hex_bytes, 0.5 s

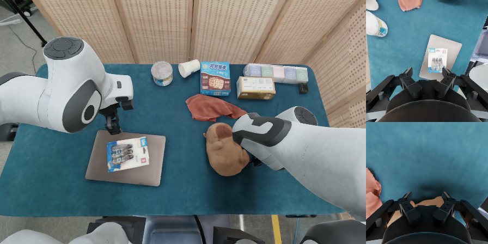R 267 786 193, -17 99 -3, 16 0 -99, 85. L -214 609 259, 0 100 0, 19 0 -98, 85. Camera 832, 1 93 37, 100 -1 0

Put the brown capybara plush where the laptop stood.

6E17FE82980080080000280080080080080080000B
